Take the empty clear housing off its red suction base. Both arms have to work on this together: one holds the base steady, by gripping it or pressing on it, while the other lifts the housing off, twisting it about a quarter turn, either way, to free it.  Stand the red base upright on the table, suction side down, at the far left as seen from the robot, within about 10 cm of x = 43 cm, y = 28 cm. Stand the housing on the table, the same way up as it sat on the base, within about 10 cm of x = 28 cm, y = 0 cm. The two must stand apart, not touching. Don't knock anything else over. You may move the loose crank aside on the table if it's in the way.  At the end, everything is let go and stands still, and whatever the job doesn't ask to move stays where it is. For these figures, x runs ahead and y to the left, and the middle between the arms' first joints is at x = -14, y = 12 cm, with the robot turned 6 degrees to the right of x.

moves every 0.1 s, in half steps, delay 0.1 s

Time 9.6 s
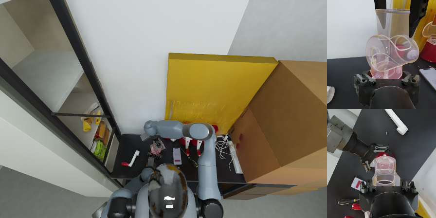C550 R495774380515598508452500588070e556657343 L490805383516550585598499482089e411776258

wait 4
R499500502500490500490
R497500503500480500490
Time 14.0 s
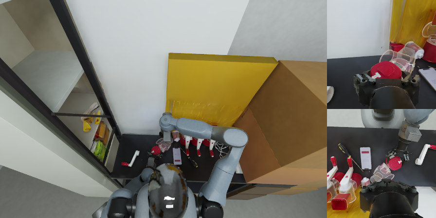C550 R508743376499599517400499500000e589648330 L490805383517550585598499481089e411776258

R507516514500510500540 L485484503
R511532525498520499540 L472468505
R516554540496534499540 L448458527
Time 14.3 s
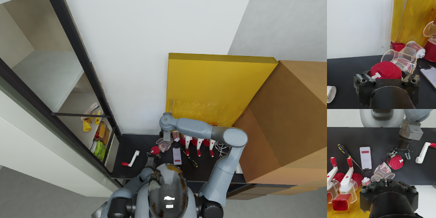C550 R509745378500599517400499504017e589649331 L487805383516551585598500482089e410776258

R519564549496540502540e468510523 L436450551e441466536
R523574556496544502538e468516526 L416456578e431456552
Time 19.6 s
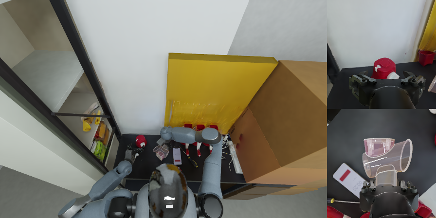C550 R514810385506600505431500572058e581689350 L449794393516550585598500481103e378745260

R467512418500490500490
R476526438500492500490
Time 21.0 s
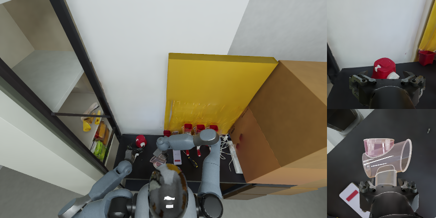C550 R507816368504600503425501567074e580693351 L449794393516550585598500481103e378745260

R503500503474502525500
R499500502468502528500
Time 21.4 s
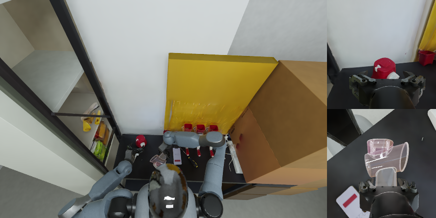C550 R507815367488598486425500566074e589697348 L449794393516550585598500481103e378745260

R502502504475502523500
R502504507482502519500
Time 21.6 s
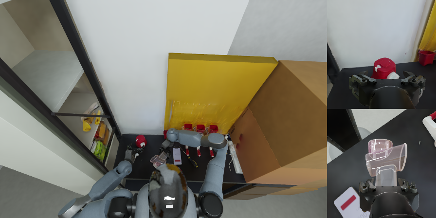C550 R506815367476593473425500566074e592702347 L449794393516550585598500481103e378745260

R503502503491502508500
R503502503e497498500
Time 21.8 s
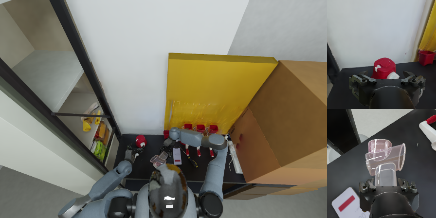C550 R506816368471590469426499567074e594705346 L449794393516550585598500481103e378745260

hold
hold
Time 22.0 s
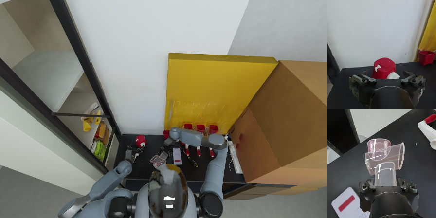C550 R507816368470590468426499568074e594705346 L449794393516550585598500481103e378745260

hold
hold
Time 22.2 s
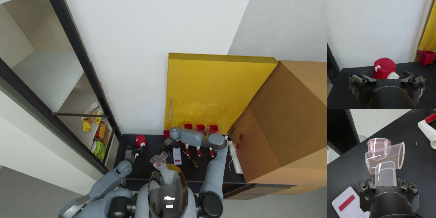C550 R507816368470590468426499568074e593704346 L449794393516550585598500481103e378745260

R498500493500498500495
R496500492500498500495
R497500495500500500460
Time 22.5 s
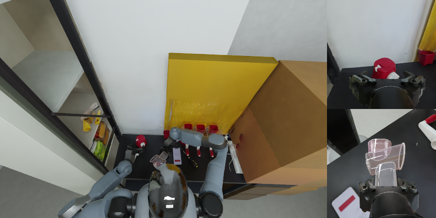C550 R507816368470590468426499567072e593704346 L449794393516550585598500481103e378745260

R498500499500500500460
R500500500500500500460
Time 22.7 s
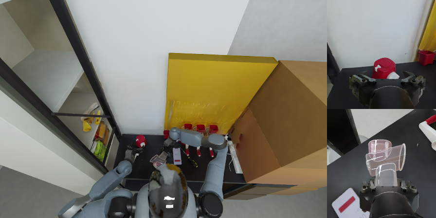C550 R506816367470590468426499567061e593704346 L449794393516550585598500481103e378745260

R500500500500500500460
R500500500500500500460
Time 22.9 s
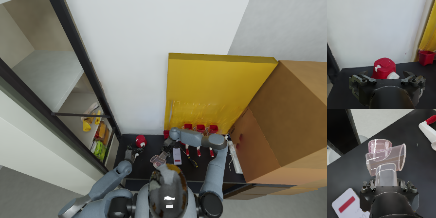C550 R506816367470590468426499567058e593704346 L449794393516550585598500481103e378745260

R500500500500500500460
R502478501503494497490
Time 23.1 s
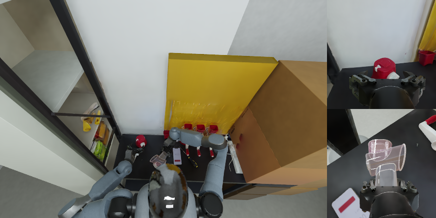C550 R506816367470590468426499567058e593704346 L449794393516550585598500481103e378745260

R502458501504486495490
R498434506509478495490
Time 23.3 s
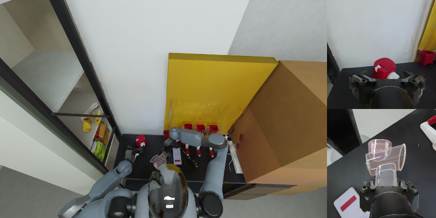C550 R507813367473591468424500565058e593703346 L449794393516550585598500481103e378745260

R498424506514474493490
R498434506518470491490e476430506
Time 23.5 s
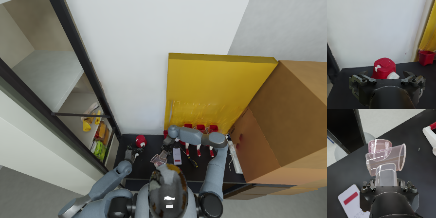C550 R507807367477592469419500559058e592698347 L449794393516550585598500481103e378745260

R499450504520466488490e472434505
R503466503524466486490
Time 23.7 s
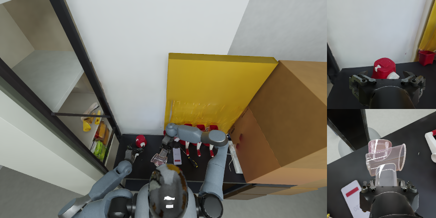C550 R507801368484595473413499549058e590691348 L449794393516550585598500481103e378745260

R503472503526466488490
R503476500526464491490
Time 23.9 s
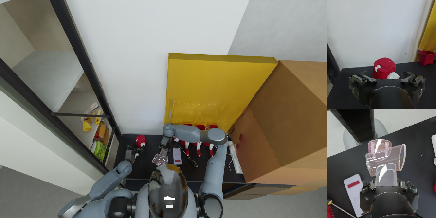C550 R507798369491598480408499538058e587686348 L449794393516550585598500481103e378745260

R502476501528464492490
R501476498529464493490
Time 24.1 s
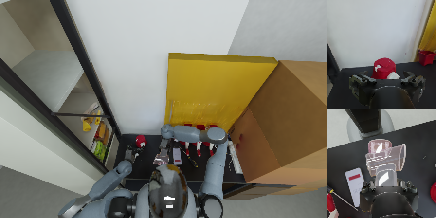C550 R508795370497599490404499526058e586682348 L449794393516550585598500481103e378745260

R501476498528466495490
R501476498528466498490
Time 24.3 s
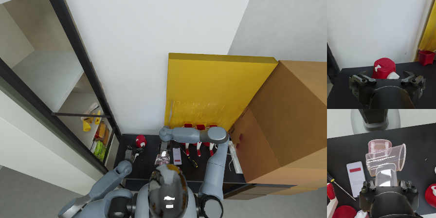C550 R508793371499600500401499514058e585678347 L449794393516550585598500481103e378745260

R502474501530466499490
R504476498528466500490
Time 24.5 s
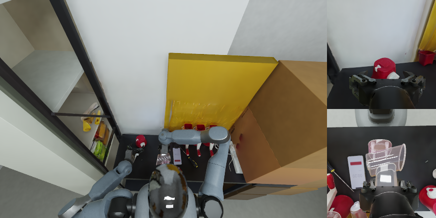C550 R508790372499599511400499501058e586674345 L449794393516550585598500481103e378745260

R503478497527466502490
R504482498527468505490
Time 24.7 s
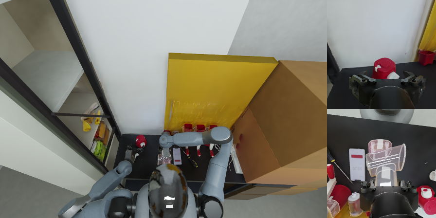C550 R508788372497598521401500489058e588671344 L449794393516550585598500481103e378745260

R504484498529468506490
R505490497530470507490
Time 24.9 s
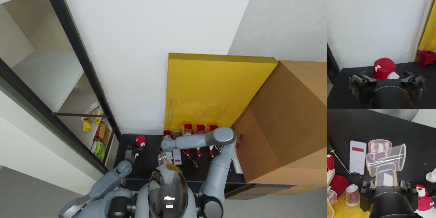C550 R508786373492595531403500477058e591669342 L449794393516550585598500481103e378745260

R504494495531470510490
R504500493529472512490
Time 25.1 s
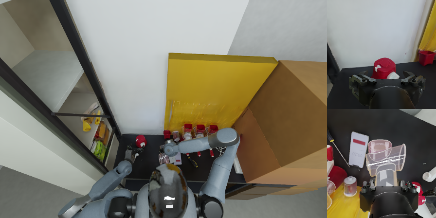C550 R507784374485590541406500466058e595669340 L449794393516550585598500481103e378745260

R505504494530474514490
R504506493528474516490e555528475
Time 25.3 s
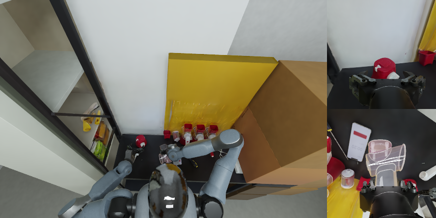C550 R507784375476583550410500457058e599670337 L449794393516550585598500481103e378745260

R506510492527474517490
R504508493526474519490
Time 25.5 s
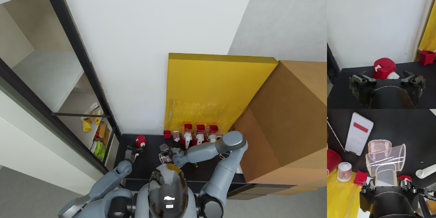C550 R507784375466575556415501448058e605673335 L449794393516550585598500481103e378745260

R508510494525474521490
R507508498523474522490
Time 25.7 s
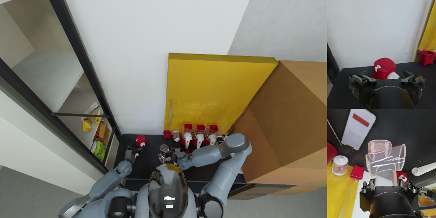C550 R506784375454566559421500439058e610676332 L449794393516550585598500481103e378745260

R512510502523476522490
R510510506522480521490
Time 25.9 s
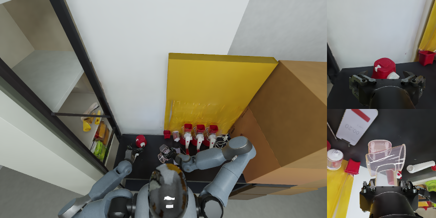C550 R506784374443557559428500431058e615679329 L449794393516550585598500481103e378745260

R512514505519482521490
R509524508511486515490
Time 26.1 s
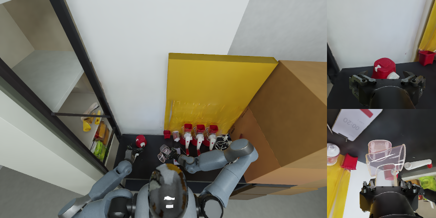C550 R506784374434547558434500425058e618683327 L449794393516550585598500481103e378745260

R514540509506494508490e520556488
R506524505e517542489
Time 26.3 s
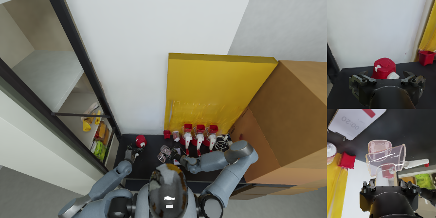C550 R506787374429542557437500422058e620687327 L449794393516550585598500481103e378745260

R505510504
R499496504
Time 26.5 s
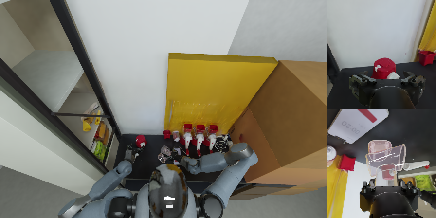C550 R507789374429541557438500422058e621691326 L449794393516550585598500481103e378745260

R502498504
hold
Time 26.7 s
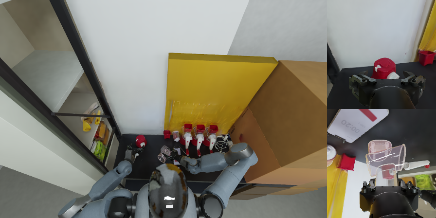C550 R507789375429540557437500422058e621691326 L449794393516550585598500481103e378745260

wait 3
R500506500
R500514500
R500518500
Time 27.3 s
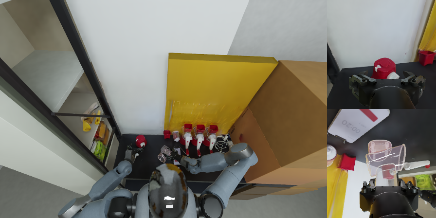C550 R507789375428540557437500422058e621692326 L449794393516550585598500481103e378745260

R499516502e513528487
R497512500e518530481
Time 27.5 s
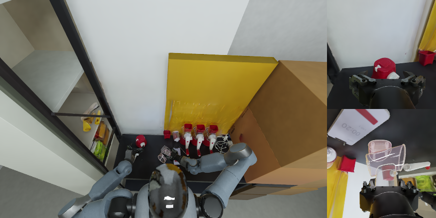C550 R507791375428540557438500422058e621694326 L449794393516550585598500481103e378745260

R502510501
R500506500
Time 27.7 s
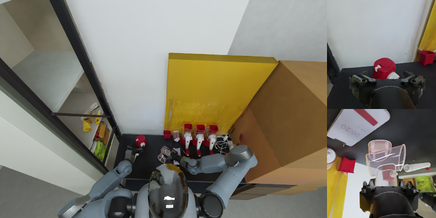C550 R507793375428540557437500422058e623696324 L449794393516550585598500481103e378745260

hold
hold
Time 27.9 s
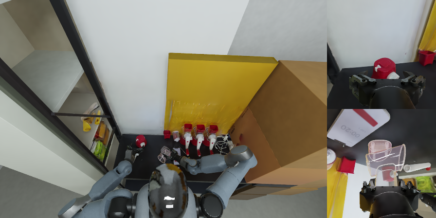C550 R507793375429540557437500422058e623697324 L449794393516550585598500481103e378745260

hold
hold
R498500499500500500526
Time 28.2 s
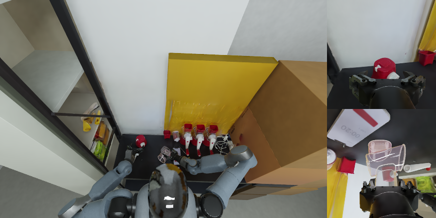C550 R507793375429540557437500422058e623697324 L449794393516550585598500481103e378745260

R498500499500500500526
R500500500498500499524
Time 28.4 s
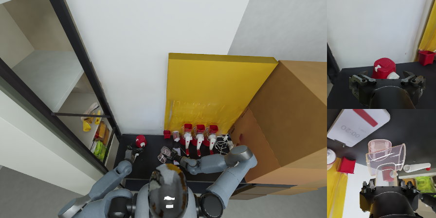C550 R507793375429540557437500422067e623697324 L449794393516550585598500481103e378745260

R500500500498500499509
hold
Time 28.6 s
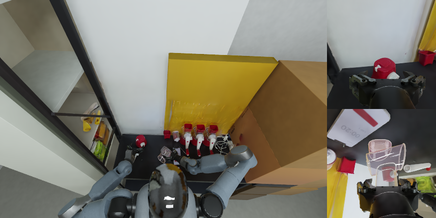C550 R507793375429540557437500422083e623697324 L449794393516550585598500481103e378745260

hold
hold
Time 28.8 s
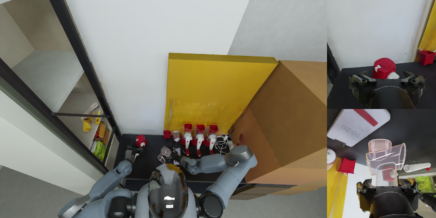C550 R507793375429541557437500422083e623697324 L449794393516550585598500481103e378745260

hold
R518490484
R537480468
R556472458
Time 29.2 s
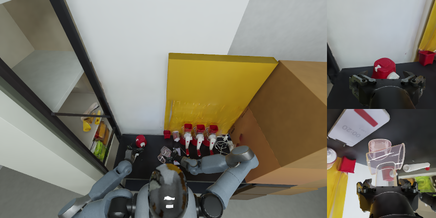C550 R509791373429541557438500422083e625695321 L449794393516550585598500481103e378745260

R560468454e566484396
R573472475495516493500e560486391
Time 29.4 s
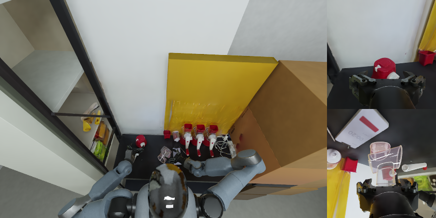C550 R513789370429541557438500422083e629693316 L449794393516550585598500481103e378745260

R583480497489532488500
R574484515485540487483
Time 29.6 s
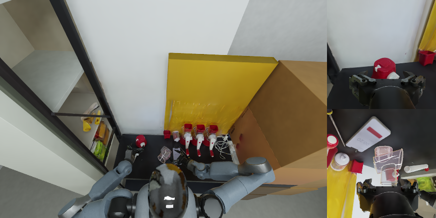C550 R524787367435545561432501427083e636692303 L449794393516550585598500481103e378745260

R566494527482542487483
R545500540482542487471
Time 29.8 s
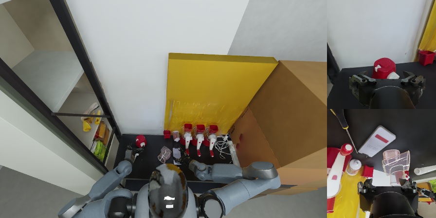C550 R530787369444551566424500436080e638691298 L449794393516550585598500481103e378745260

R533508551482542487480
R511520556481540489470
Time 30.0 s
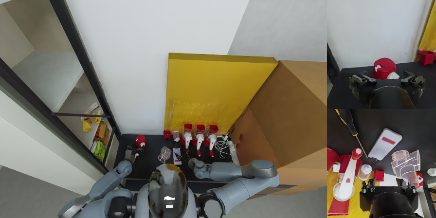C550 R537787374462560571412500453059e636689302 L449794393516550585598500481103e378745260

R504530566479540490479
R500530575480540493486
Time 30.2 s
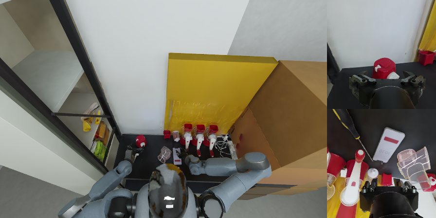C550 R539790379475567570406500466042e631689313 L449794393516550585598500481103e378745260

R501530579478544495500
R503530578480542496500
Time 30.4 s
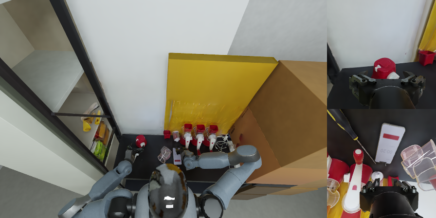C550 R539794386487574566402500481034e623689323 L449794393516550585598500481103e378745260

R503528578481540497500
R507524566484534500500
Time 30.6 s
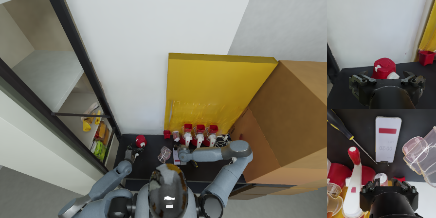C550 R539797393498579561400500496034e616691331 L449794393516550585598500481103e378745260

R503516555489526501500
R507510529496514499500
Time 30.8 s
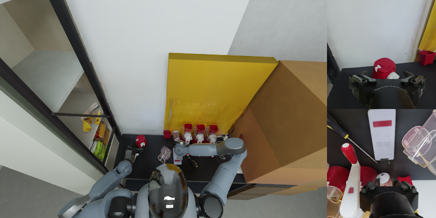C550 R539800398504582557400500506034e612692335 L449794393516550585598500481103e378745260

R504502514
R503502503
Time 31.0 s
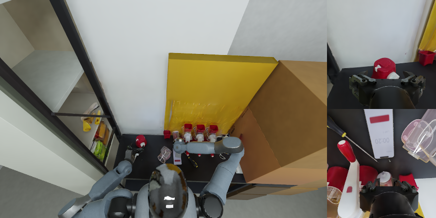C550 R539800401506583556400501510034e610693336 L449794393516550585598500481103e378745260

hold
R503502503
R503502503
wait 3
R505518512
R506536524499502502500
